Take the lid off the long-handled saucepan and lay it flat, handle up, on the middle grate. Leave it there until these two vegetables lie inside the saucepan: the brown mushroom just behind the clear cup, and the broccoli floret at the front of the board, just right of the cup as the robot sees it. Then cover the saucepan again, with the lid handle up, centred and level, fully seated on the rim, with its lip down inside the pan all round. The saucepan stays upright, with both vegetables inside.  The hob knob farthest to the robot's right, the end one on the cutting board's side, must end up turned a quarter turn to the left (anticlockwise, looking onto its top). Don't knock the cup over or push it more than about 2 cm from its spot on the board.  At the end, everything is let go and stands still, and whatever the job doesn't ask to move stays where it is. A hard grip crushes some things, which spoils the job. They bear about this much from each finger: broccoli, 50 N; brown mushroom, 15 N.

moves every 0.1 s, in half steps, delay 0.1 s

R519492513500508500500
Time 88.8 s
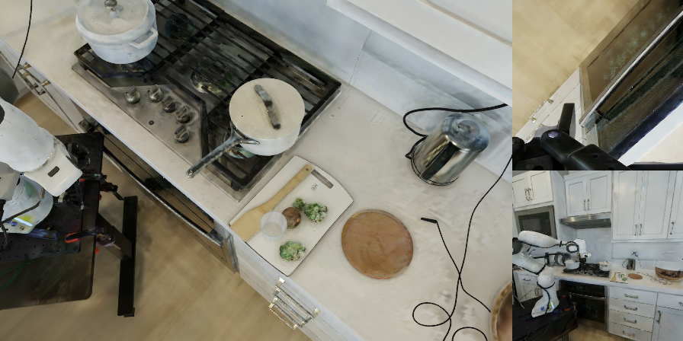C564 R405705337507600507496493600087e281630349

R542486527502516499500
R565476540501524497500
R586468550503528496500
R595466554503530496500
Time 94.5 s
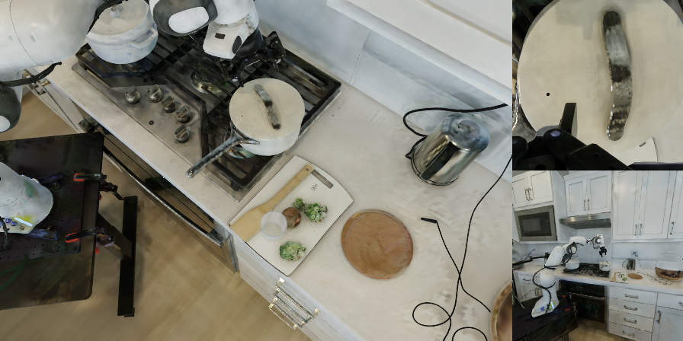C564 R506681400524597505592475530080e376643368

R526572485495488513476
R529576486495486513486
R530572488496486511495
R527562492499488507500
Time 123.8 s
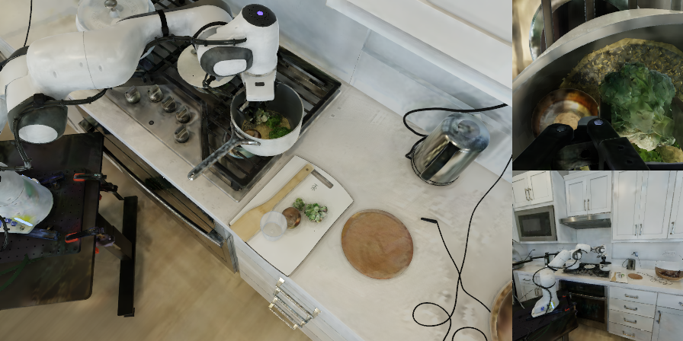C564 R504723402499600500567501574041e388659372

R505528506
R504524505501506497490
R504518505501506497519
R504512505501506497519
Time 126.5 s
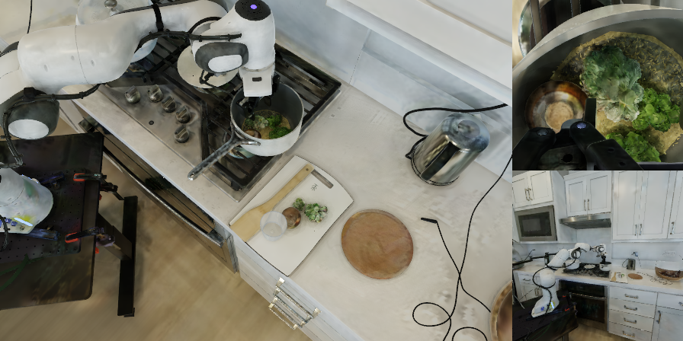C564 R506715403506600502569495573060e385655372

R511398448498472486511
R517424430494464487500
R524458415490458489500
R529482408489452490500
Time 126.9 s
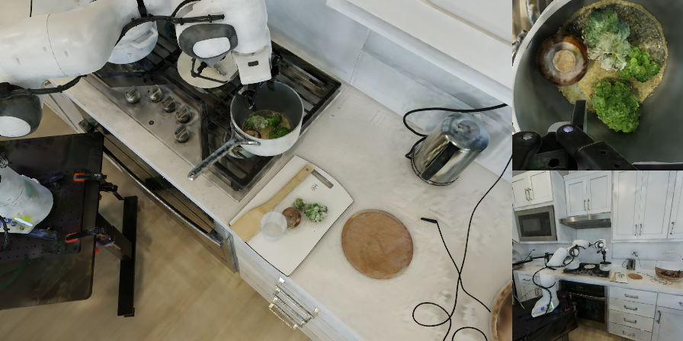C564 R508698397514599503560489579073e382649369

R534496408488450488500
R534500408485448487500
R533498411485448487500
R531494412483446488500
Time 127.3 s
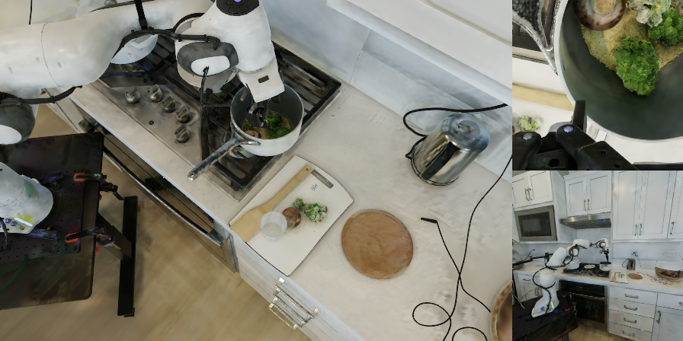C564 R513697383519598503540490591073e381648365

R531494412483446488500
R532496414483446488500
R532502414481446489500
R532508414480446490500
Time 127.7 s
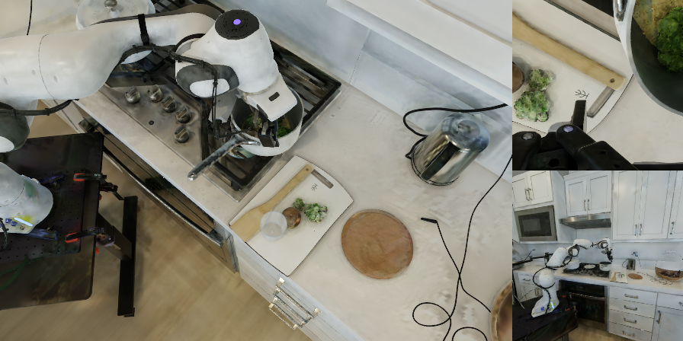C564 R518696370525597502517494598073e381648360

R531518416479448492500
R533526416477448493500
R535538419478450495500
R538546422476450496500
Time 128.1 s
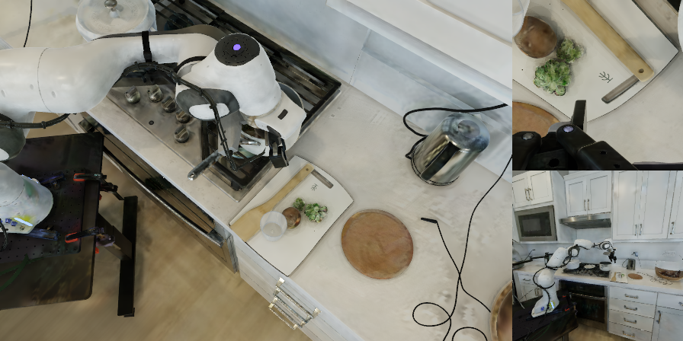C564 R521698357528596500493502600073e382648356

R539556424477452498500
R540560426478452500500
R539564428478454500500
R540560435479458501500
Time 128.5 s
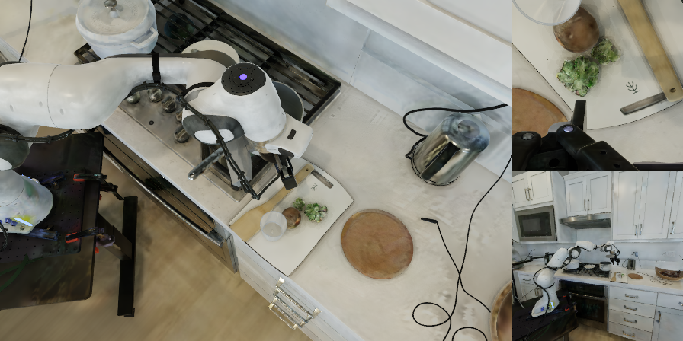C564 R523706347527596497472511595073e384651352

R536544450482468500500
R536536459485472501500
R536530465487476500500
R536528465487476500500
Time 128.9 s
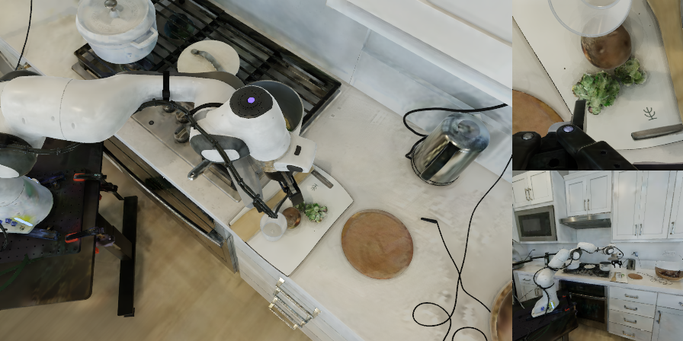C564 R525713340526596494459516590073e387654350

R533526467488480499500
R530522470490482498500
R529518473491486500500
R528514475493486499500
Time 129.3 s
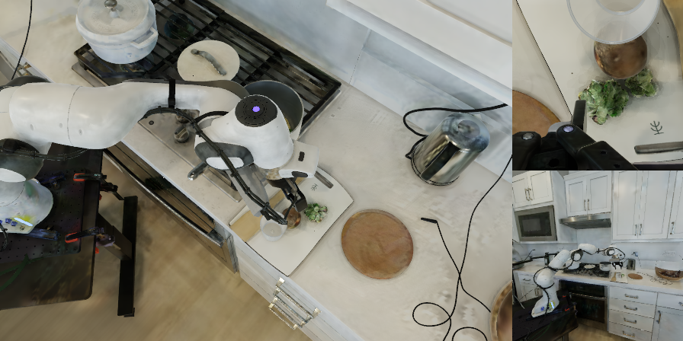C564 R526717337525597493452519586073e389657349

R528514475493486499500
R526516476491486500500
R525516475491486500500
R523512478493490499500
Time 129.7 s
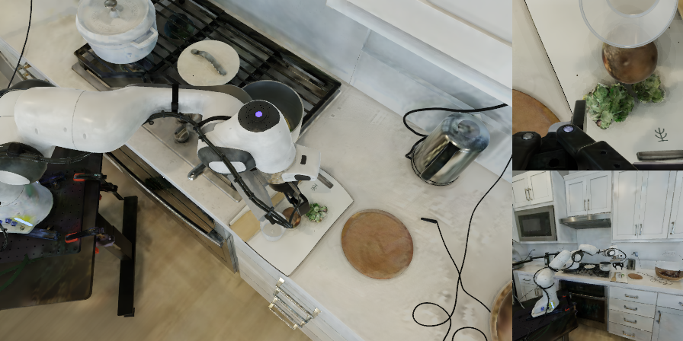C564 R527719335525596492449520584073e390659349

R523508483495492498500
R521504483495492498500
R520500486495492498500
R520500486495494498500
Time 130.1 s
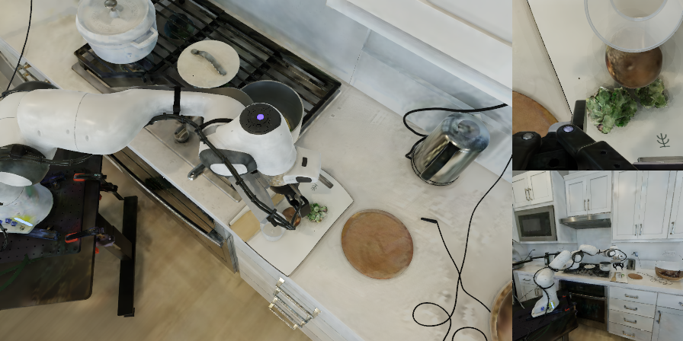C564 R527721334525597492448521583073e390660349

R520500486495494498500
R519498489
R517490490
R513480494
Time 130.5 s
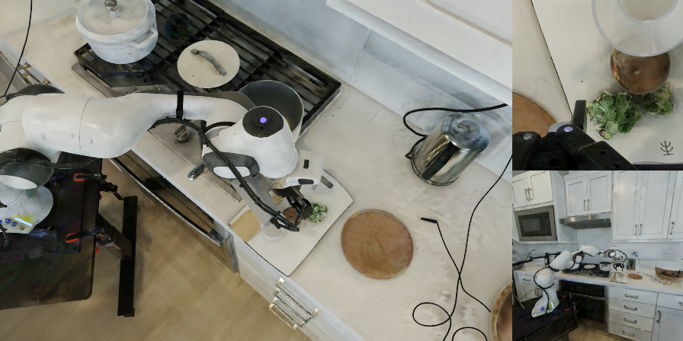C564 R528723333525596490446522581073e391662348

R508476498
R501478502
R497486504
R496496502
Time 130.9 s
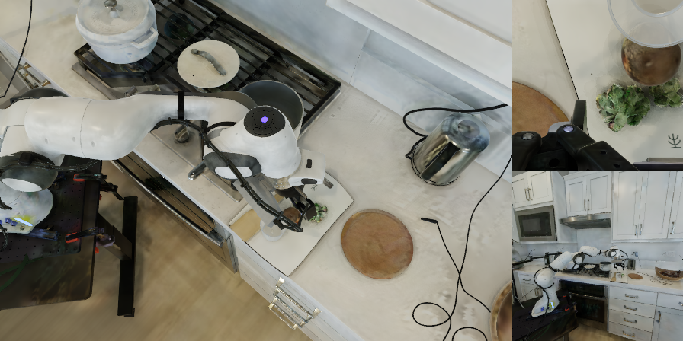C564 R530721332526596490446523581073e392664348

R496504502
R496504502
R496504502
R496504502
R496502502
R496502502
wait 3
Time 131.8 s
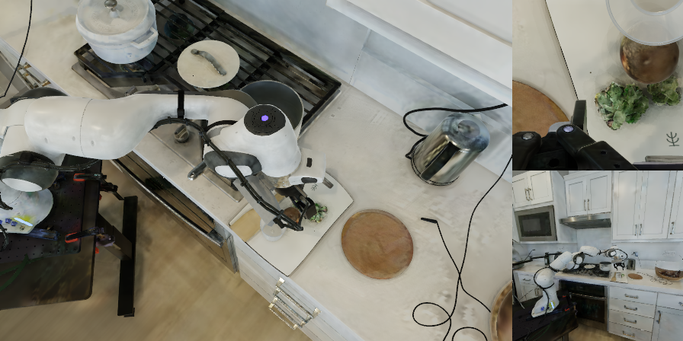C564 R530721333526596490445523581073e392664348

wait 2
R499496498
R499496498
R494516496506502504500
R488538493511504510500
R485562492516504515500
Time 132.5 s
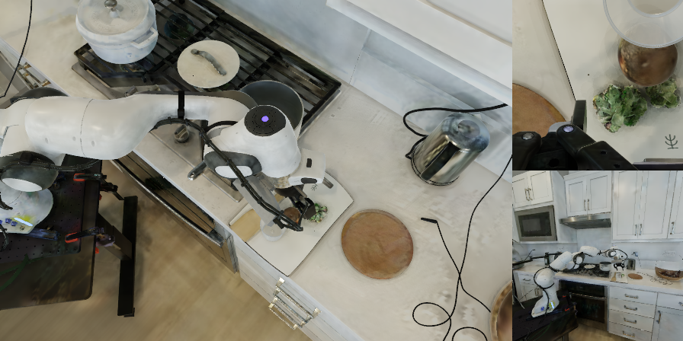C564 R529722333525596490445522581073e393665348

R488578494519504516500
R500582500517504512500
R509580505513502509500
R513564509512500506500
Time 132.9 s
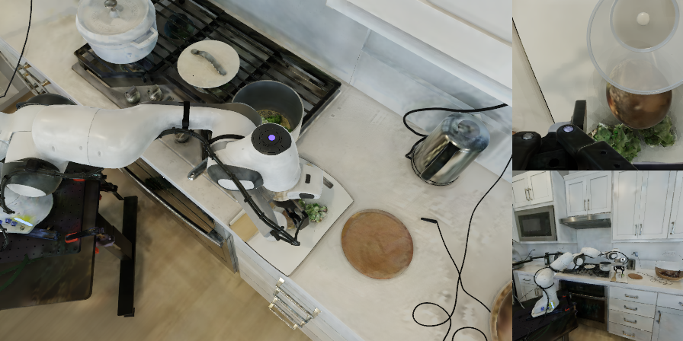C564 R526732330517598493446515583073e394668346

R516550510511500504500
R516538510510498502500e522568496
R516532510510498502500
R514520511509498500472
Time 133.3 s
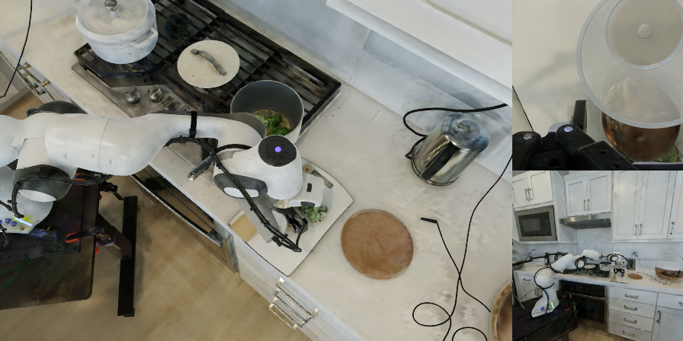C564 R526740330513599494446512583073e396673346

R514512511509498500472
R512506512508498498475
R512502512508498498485
R511502510508498498494
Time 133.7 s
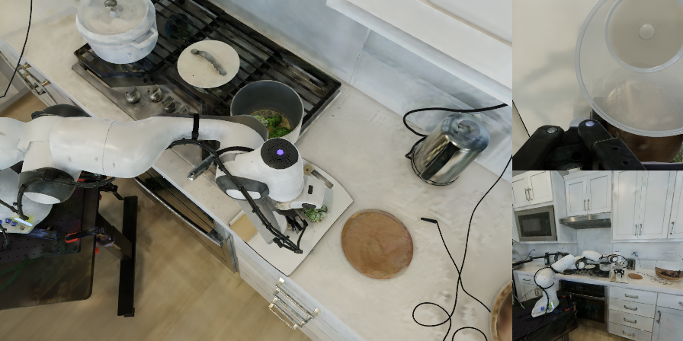C564 R526742330513599494446512583048e397676346

R511502510508498498500
R511502510508498498500
R511502508507500497500
R510500506
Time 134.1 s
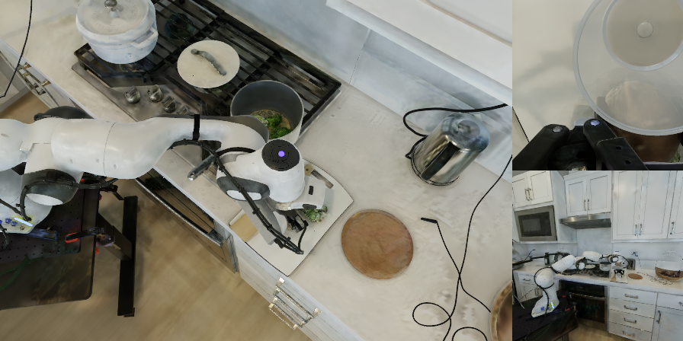C564 R526742331512599496445510583045e398678346

R508500503e504514498
R505498502e503510501
R504498500e503508501
R511478504497500495500e497492504
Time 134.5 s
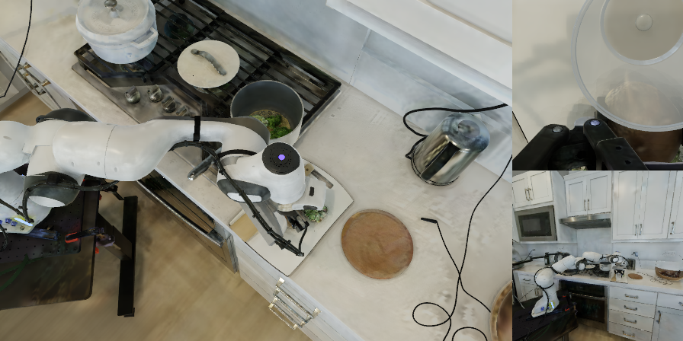C564 R527743332513599499445508583045e398679345

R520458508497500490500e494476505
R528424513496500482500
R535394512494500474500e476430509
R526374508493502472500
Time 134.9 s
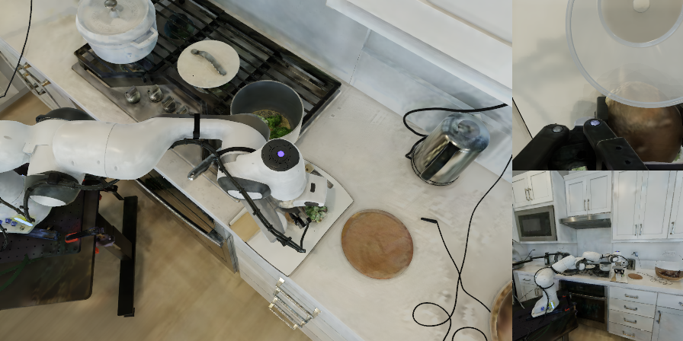C564 R530739334517598499445510583045e398678346

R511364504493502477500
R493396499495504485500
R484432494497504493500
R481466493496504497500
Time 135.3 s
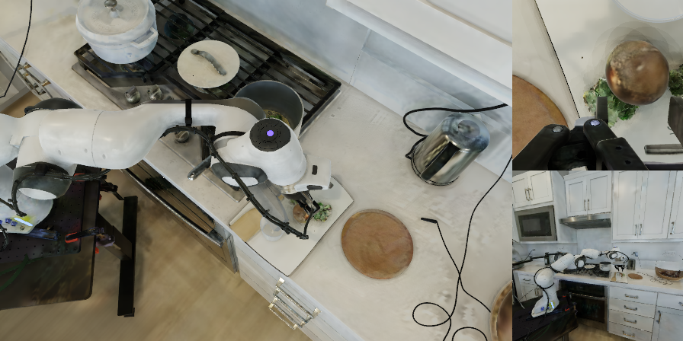C564 R535724336529596498446518582045e396672347

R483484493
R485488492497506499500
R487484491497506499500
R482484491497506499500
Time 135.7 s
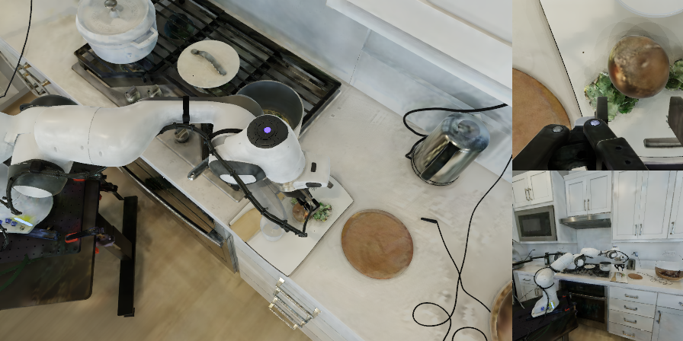C564 R535722336530595498446519582045e395669347

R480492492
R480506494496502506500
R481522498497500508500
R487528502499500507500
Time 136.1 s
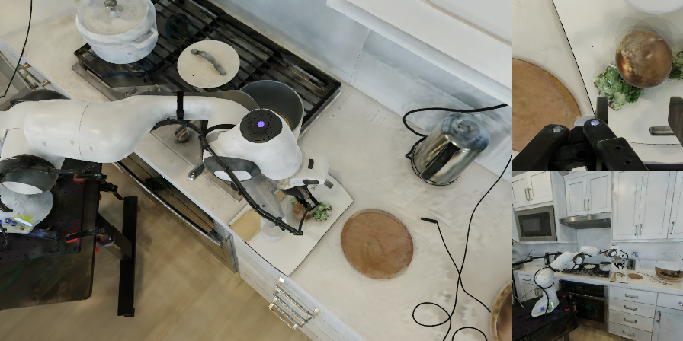C564 R534717335532595497448520583045e393665347

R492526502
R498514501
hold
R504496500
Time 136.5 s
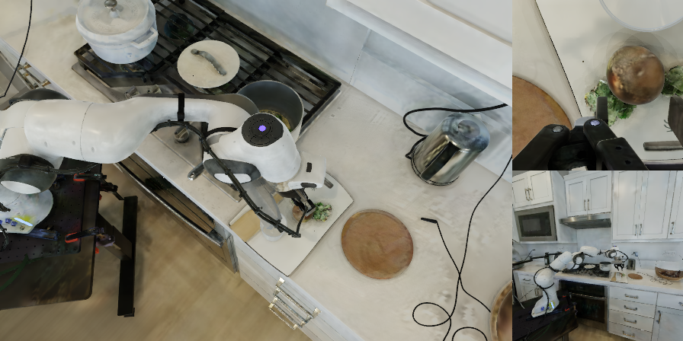C564 R532721335529596497448518583045e392664347

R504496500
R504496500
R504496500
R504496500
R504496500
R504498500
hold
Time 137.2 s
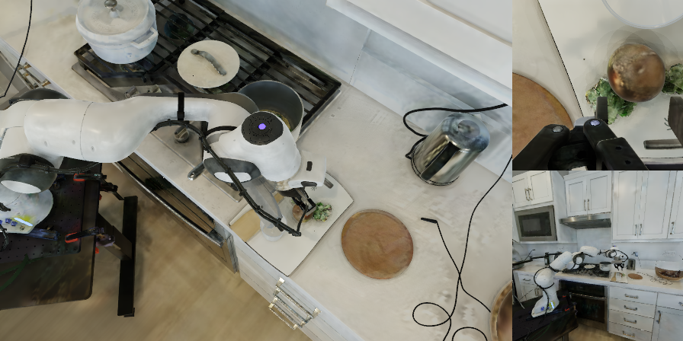C564 R532721335530595497448519583045e392664347

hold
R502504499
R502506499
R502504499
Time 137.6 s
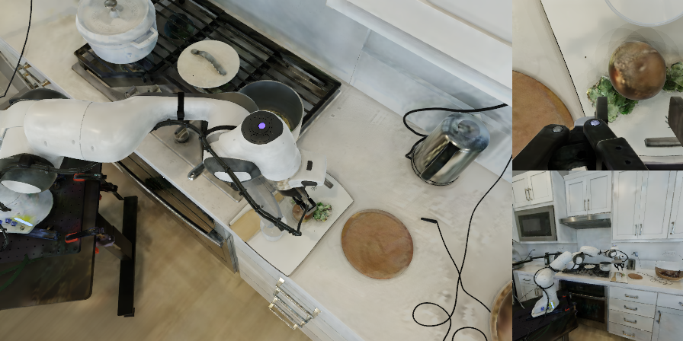C564 R532720335530595497448519583045e392664347

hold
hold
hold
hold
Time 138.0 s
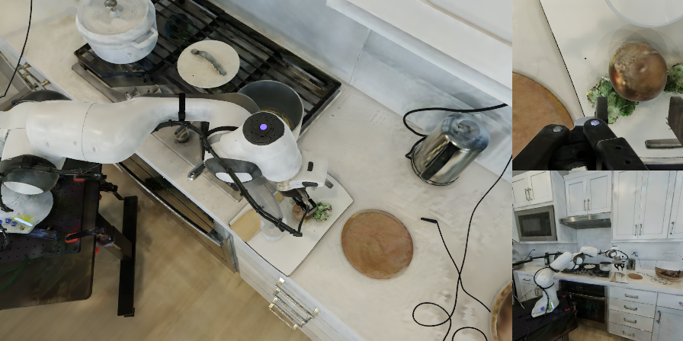C564 R533721335529596497448519583045e393665347

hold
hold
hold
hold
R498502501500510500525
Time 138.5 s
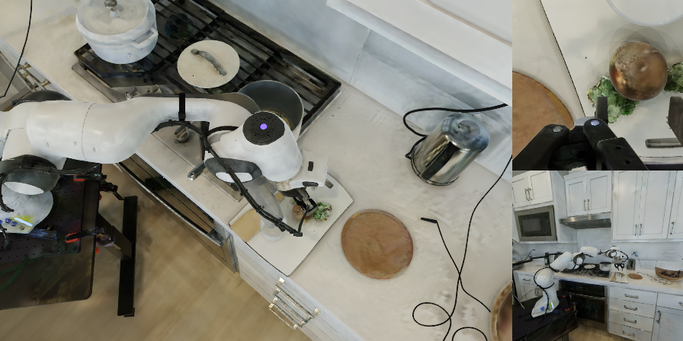C564 R533721335530595497448519583045e393666347

R498504501502520499525
R499506503504532500522
R500508504506542499513
R500510504506548499500
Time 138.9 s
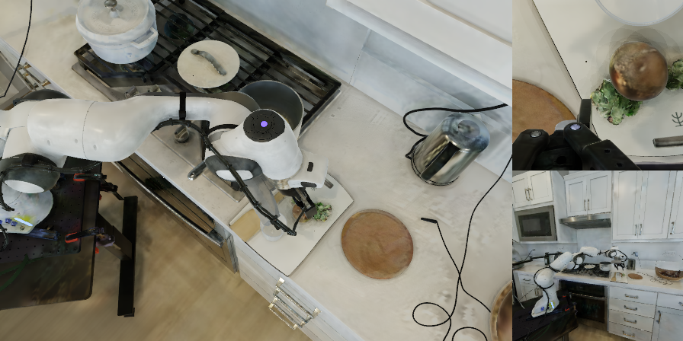C564 R533721335529596495457518589068e393666348

R500510504508552498500
R502510504507554497500
R501508502507554497500
R503508501506554495500
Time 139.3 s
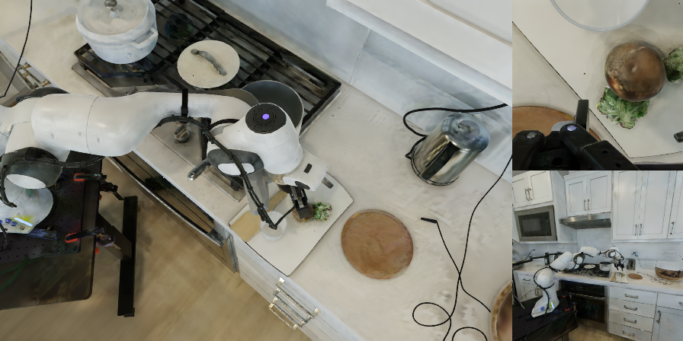C564 R533722336528596491482515597069e394666350

R503508501506554495500
R504508500506552495500
R504508498506550495500
R504508498506540495500
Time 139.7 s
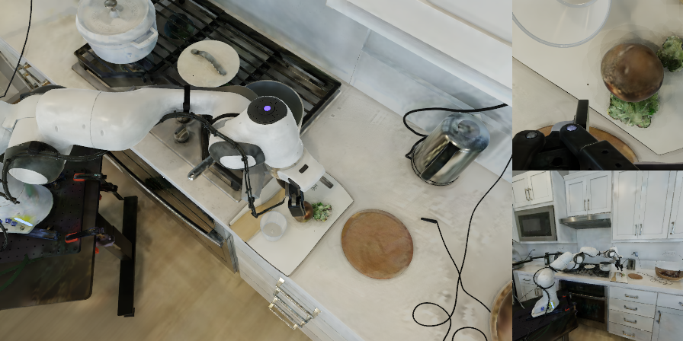C564 R533723337527595486509512599069e394667352

R503508496505532496500
R500506496504520498500
R499504494502510499500
R499504494
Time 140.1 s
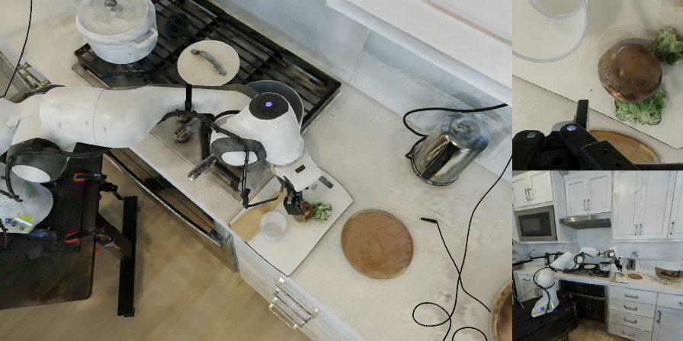C564 R533724337527595484524509597069e395668354

R499502494
R500502496
R500502496
hold
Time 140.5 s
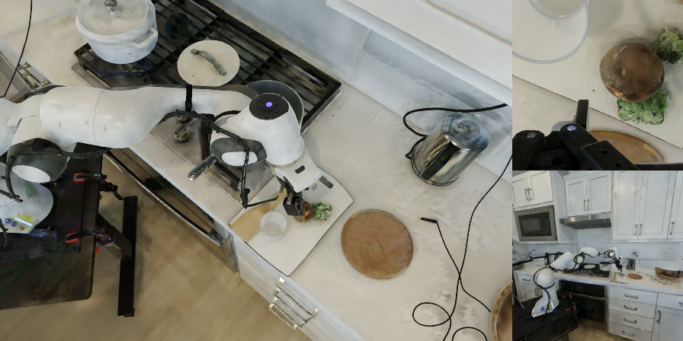C564 R533724337527595484526509596069e395668354

hold
hold
hold
hold
hold
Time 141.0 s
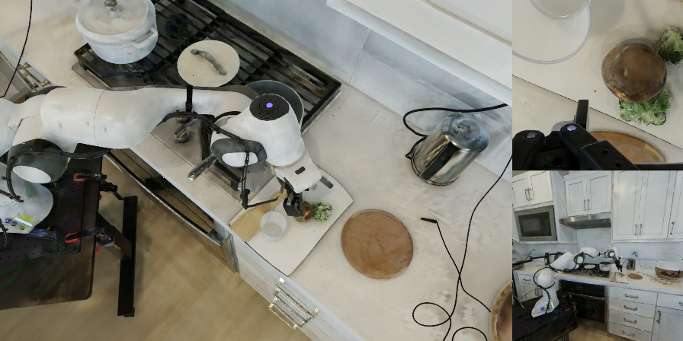C564 R533724336527595484526509596069e395668354

hold
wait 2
R504508503508498498506
R507516501516498497506
R513528500531496494505
